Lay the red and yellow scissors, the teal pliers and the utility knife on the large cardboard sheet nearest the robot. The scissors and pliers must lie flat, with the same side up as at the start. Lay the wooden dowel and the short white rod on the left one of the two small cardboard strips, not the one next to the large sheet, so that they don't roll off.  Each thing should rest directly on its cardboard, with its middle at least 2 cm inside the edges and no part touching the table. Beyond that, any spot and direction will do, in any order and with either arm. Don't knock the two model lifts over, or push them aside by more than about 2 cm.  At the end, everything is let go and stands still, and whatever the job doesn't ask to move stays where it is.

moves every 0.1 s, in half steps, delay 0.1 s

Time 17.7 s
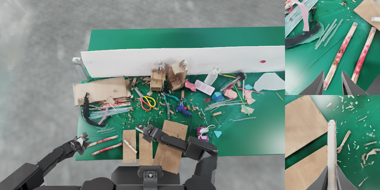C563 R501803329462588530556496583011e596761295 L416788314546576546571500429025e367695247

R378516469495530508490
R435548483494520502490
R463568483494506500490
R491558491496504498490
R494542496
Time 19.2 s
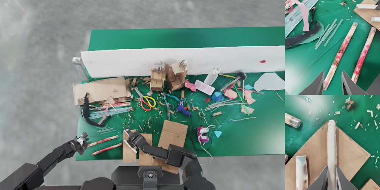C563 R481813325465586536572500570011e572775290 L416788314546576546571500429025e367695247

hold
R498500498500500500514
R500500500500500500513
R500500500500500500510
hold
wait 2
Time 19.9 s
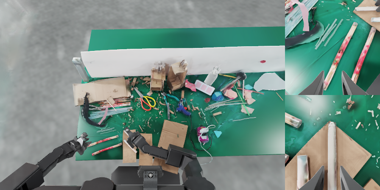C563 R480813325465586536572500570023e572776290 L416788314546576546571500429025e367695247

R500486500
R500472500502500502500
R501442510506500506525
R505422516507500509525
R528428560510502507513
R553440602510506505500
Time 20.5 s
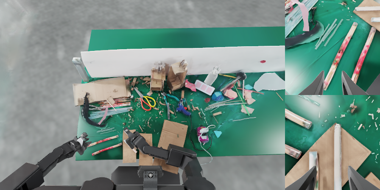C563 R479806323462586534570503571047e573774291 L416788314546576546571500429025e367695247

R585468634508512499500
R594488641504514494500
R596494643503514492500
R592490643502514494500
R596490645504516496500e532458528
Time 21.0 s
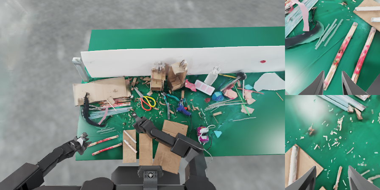C563 R492800349461585537572503569047e581765300 L416788314546576546571500429025e367695247

R600490643502516496500e524458528
R599494635500516496500
R597490635502516494500
R584504610500514494500
R572522587500512496500
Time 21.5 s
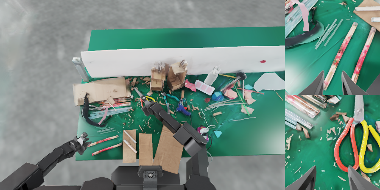C563 R508800378465585540576501565047e584755307 L416788314546576546571500429025e367695247

R545534547498508498500
R524534524498508498500
R501510512
R494496506
R500490506
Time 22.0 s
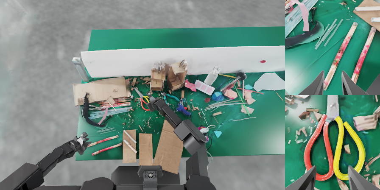C563 R515807386468586541579501561047e583753309 L416788314546576546571500429025e367695247

R501490508
R502492506
R502494504
R502494504
R500496504
R500494504
R500496502
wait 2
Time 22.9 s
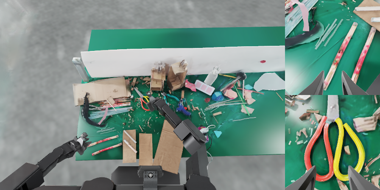C563 R515806387468585541579501561047e582752310 L416788314546576546571500429025e367695247

hold
R498514506
R493530512
R495542512
R493544510498504500500
R500538506
R500532500
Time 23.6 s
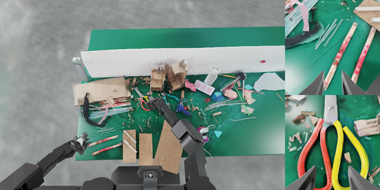C563 R514812390467584543580501560047e578753311 L416788314546576546571500429025e367695247

R502524498
R500520496
R496516496
R496518494
R496514494498498498460
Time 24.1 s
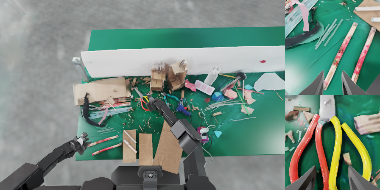C563 R514816391468584543581501559047e576753311 L416788314546576546571500429025e367695247

R496512494498498498460
R498508494498500498468
R498508496498500498475
R498508496500498500475
R498508496500498500475
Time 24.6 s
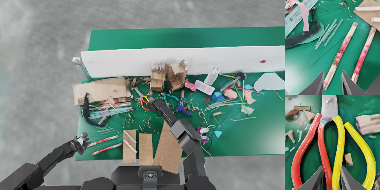C563 R514816390468585543580501560026e576753311 L416788314546576546571500429025e367695247

R501494492
R503482490
R509458485
R521440483
R529440484
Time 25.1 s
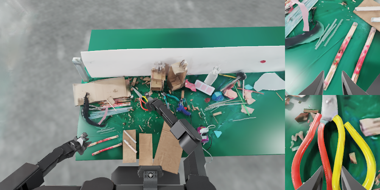C563 R513811388469586541579500561026e577753311 L416788314546576546571500429025e367695247

R527448486
R513470489
R508490495
R514502497
R514504497
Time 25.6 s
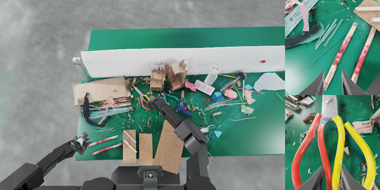C563 R515803386468585542579499561026e584752310 L416788314546576546571500429025e367695247

R514504497
R516502497
R514502499
R510500501
hold
hold
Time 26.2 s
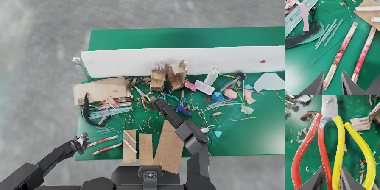C563 R517803386468585542580500561026e585753308 L416788314546576546571500429025e367695247

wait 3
R507500482500504500490
R513498463500506500490
R515500435500506500490
R515498425500508500490
R515492405502508502490
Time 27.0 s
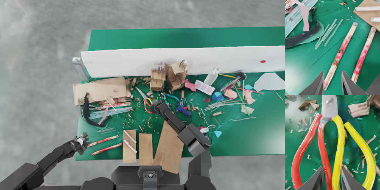C563 R521804378472586543584501554026e591757302 L416788314546576546571500429025e367695247

R517488395504510500490
R519488375504510502490
R519488367502510504490e543546407
R520486361502510504490e537544402
R520488365502514504490
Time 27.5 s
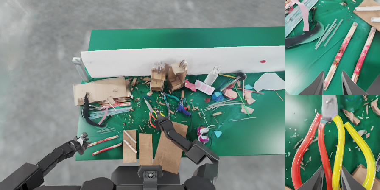C563 R530804349479586547591499541026e602767283 L416788314546576546571500429025e367695247

R522486365502514504490
R522488363502512504490
R520496357500510502490
R520498355498510502490
R518498363496510504490
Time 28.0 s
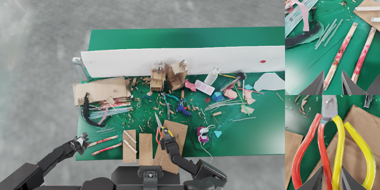C563 R540802317488584553597499523026e611773259 L416788314546576546571500429025e367695247

R519500369496510504490
R516514393498508502490
R510532409496506502490
R506546446
R500554470e499500462
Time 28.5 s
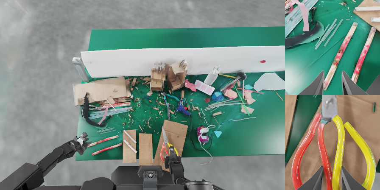C563 R545805292492584553599501513025e615773238 L416788314546576546571500429025e367695247

R503548488e496504478
R505540492
R498520500
R498510500
R496506500
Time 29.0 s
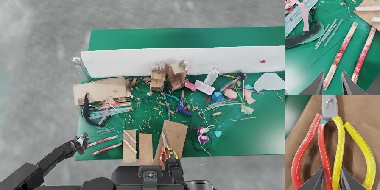C563 R546813289492585552599501514025e615773233 L416788314546576546571500429025e367695247

R496504500
R496504500
R494504500
R496504500
R496502500
R494500500
R494500500
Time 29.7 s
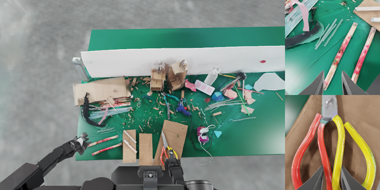C563 R546813289493585552599500514025e615773233 L416788314546576546571500429025e367695247

R496500500
hold
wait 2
R498500500500502500518
R500500500500502500518
R498500500500500500516
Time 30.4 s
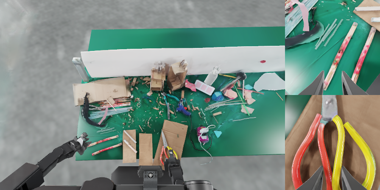C563 R545813289493585553599500514033e614773233 L416788314546576546571500429025e367695247

hold
hold
hold
hold
R500486498
R502470500502500500500
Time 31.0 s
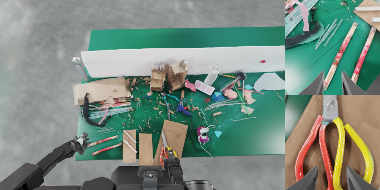C563 R546813289493585552599500513042e614773233 L416788314546576546571500429025e367695247

R499442514508500505491
R498420524512500503491
R503432570510502503495
R504450619508504505500
R513462657512510499500
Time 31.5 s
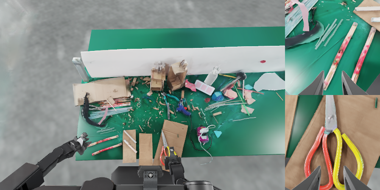C563 R546802295492585552599501513033e614773239 L416788314546576546571500429025e367695247

R511478657508510501500e475506593
R513486655506510498500e472502588
R519486654504514498500
R517486658502512498500
R517486656502512498500
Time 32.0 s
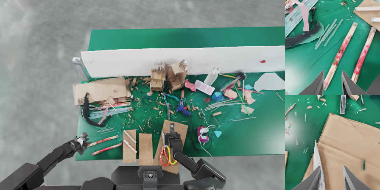C563 R547799331495584555600501507033e609773262 L416788314546576546571500429025e367695247

R517486652502512498500
R516488645502512498500
R516504621502510498500
R513520597500508500500
R512536551498506500500
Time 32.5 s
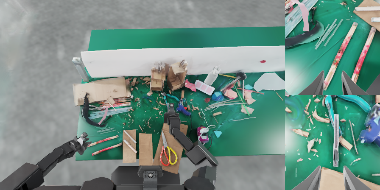C563 R549798363499583556600500501033e601770281 L416788314546576546571500429025e367695247

R508538525
R503520508
R500506504
hold
hold
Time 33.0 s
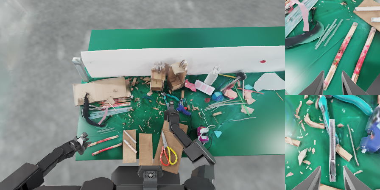C563 R551804368501583555600500499033e598770283 L416788314546576546571500429025e367695247

hold
hold
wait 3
R502518504
R502536506
R504550502
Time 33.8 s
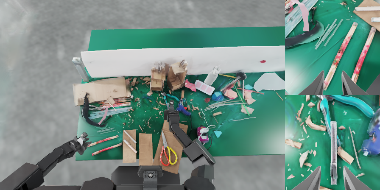C563 R550805369500582557600501499033e597770283 L416788314546576546571500429025e367695247

R504554500
R506540502
R504530500
R504520500
R500516498
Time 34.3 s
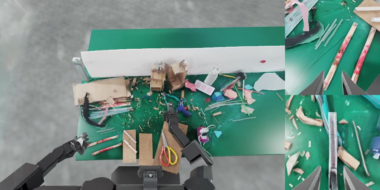C563 R551814370500583556600500499033e595772282 L416788314546576546571500429025e367695247

R502508498500500500466
R500504498500498500466
R502502498500500500482
R502502498500500500488
R502502498500500500488
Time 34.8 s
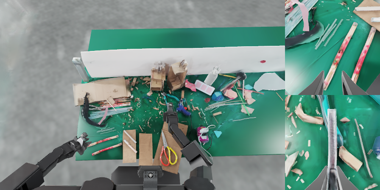C563 R551816370500583556600501500013e595773282 L416788314546576546571500429025e367695247

R504502498500500498488
R502488498
R502476498
R502452500
R502430506
R507426511506498498490
R515424519508500497490
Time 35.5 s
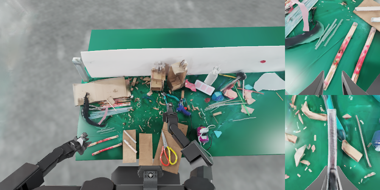C563 R549811368499585553600502499012e595772282 L416788314546576546571500429025e367695247

R515446517508500497490
R511468513506498496490
R514484507
R513484509
R513484509
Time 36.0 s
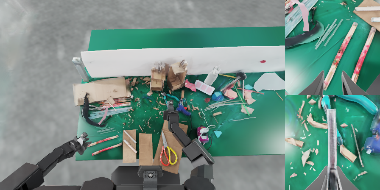C563 R549804369499584554600502499012e597770284 L416788314546576546571500429025e367695247

R513484509
R509486509
R504492504
hold
hold
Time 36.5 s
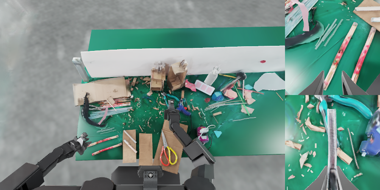C563 R551803370500583555600501499012e598769284 L416788314546576546571500429025e367695247

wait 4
R503500482
R507500462498500500490
R508502436496500502490
R508516416492500501490
R509514398490498501490
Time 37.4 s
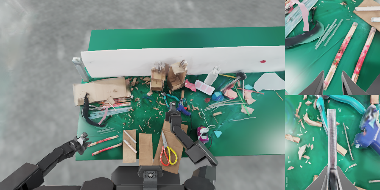C563 R553801363501584555600500498012e602770280 L416788314546576546571500429025e367695247

R510508390492498501490
R515504377492498501490
R512508362490496503490
R511506366490496503490
R511504374490496503490
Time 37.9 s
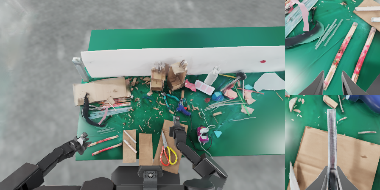C563 R558802335501587548600500498013e612771263 L416788314546576546571500429025e367695247

R507518402492498501490
R506538416494498502490e524492446
R500552448494498502490e511498463
R502558466492498499490
R501546488
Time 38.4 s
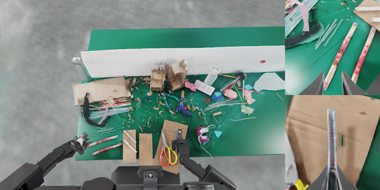C563 R560808317500589546600500500013e618769250 L416788314546576546571500429025e367695247

R503544486494504500490
R497526490
R493518491494502502490
R491512491496502504490
R490510495
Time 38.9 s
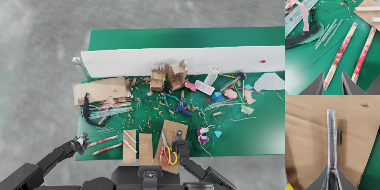C563 R562812316501589545600499500013e618769248 L416788314546576546571500429025e367695247

R490512493
R488512493
R492510493
R498504498
hold
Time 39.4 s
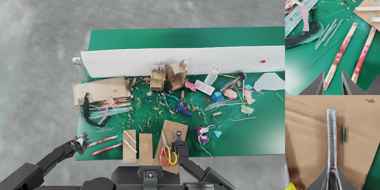C563 R560814315500590544600500500013e617770247 L416788314546576546571500429025e367695247

hold
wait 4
R500500500500500500516
R500500500500500500516
R498500500500500500513
hold
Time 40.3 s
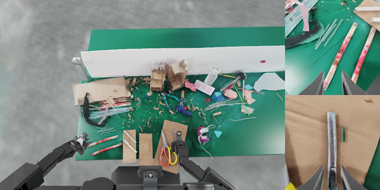C563 R560814315500590544600500499026e617770247 L416788314546576546571500429025e367695247

hold
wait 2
R500486500
R500470500502500500500
R497442512510498501510
R497420520514496501511
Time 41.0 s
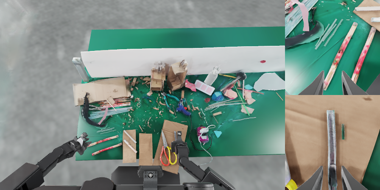C563 R560812314500590543600500498029e617770248 L416788314546576546571500429025e367695247

R493426570516490499506
R494442610518486497500
R496466636518488497500
R494484640514488499500
R490488646512488499500
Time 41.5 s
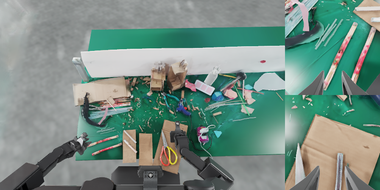C563 R556800334493585552599501511037e616767261 L416788314546576546571500429025e367695247

R493486650514490499500
R494486648514490501500
R494490644510490501500
R498490640510492499500
R498488638510492501500
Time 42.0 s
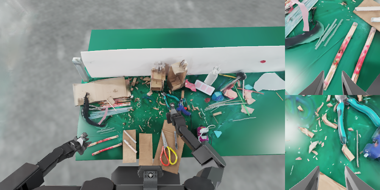C563 R550798368483578560597501526037e608764280 L416788314546576546571500429025e367695247

R498510610506494500500e458482561
R506528589506498498500e459490547
R507540547
R515544517
R509518509
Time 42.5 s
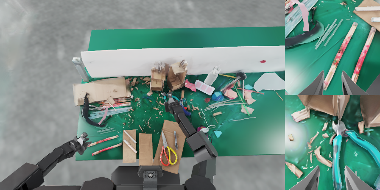C563 R548803388479574563595501531037e600762292 L416788314546576546571500429025e367695247

R502506504
R496496504
R498494504
R498494504
R498494504
R498494502
R498496502
R498494504
R498496502
R498496502
hold
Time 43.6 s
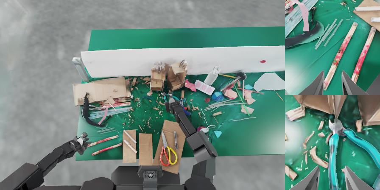C563 R549805389479575563595501530037e599762293 L416788314546576546571500429025e367695247

hold
R493516518
R489534535
R491550539
R500556534494504498500
R511550519494506498500
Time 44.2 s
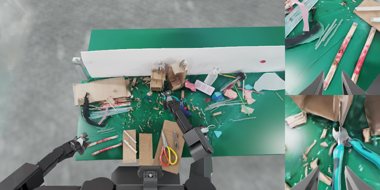C563 R545809396478573565595501532037e594761297 L416788314546576546571500429025e367695247

R511540509496504498500
R510528501
R508522499
R504510500498502500462
R504506498498502500462
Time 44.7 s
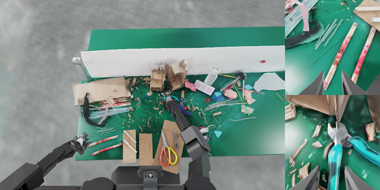C563 R546816398480574564595500530029e590760300 L416788314546576546571500429025e367695247

R502504498500500500478
R500504498500500500483
R502504498498500500483
R502504496498500500483
R503488492
R505474484
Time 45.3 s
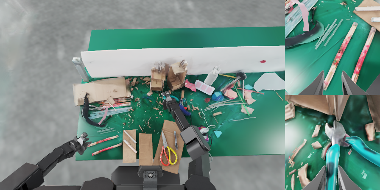C563 R546816398480575563595500530017e590760300 L416788314546576546571500429025e367695247

R512452471
R529436458
R537442457
R531442464506500502490
R517460481
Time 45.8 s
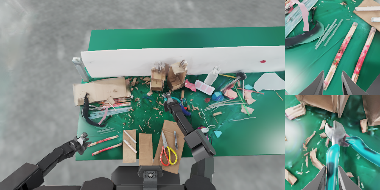C563 R547806390480576562595500530017e597761294 L416788314546576546571500429025e367695247

R513478493
R518494497e507506488
R520496497
R518496499
R512496499
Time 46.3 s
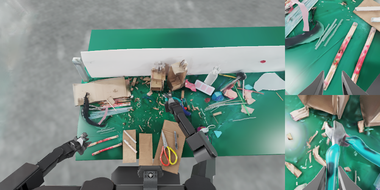C563 R548803388479575563595500531017e599762292 L416788314546576546571500429025e367695247

R512496501
R512498499
R510500499
R508500501
hold
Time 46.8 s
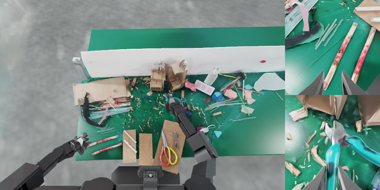C563 R549802388479575563595500531017e600762291 L416788314546576546571500429025e367695247

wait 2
R501500482500502500490
R501500464
R494502439500502500490
R493498429500504500490
R486492413502502500490
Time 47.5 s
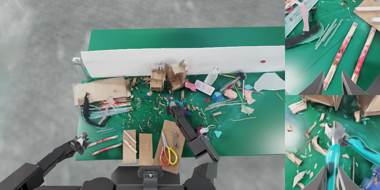C563 R550803380482575563596501527017e603765285 L416788314546576546571500429025e367695247

R485488405504502500490
R484490387502502502490
R483492376502504502490
R482492380e510530412
R478494388502500502490e506526418
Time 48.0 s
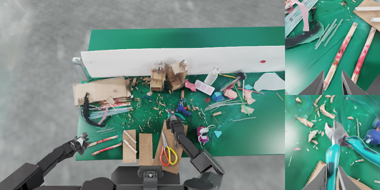C563 R550803354487575565598499521017e608771268 L416788314546576546571500429025e367695247

R484510413
R485528431500500504490
R493544459
R492552477
R495544492
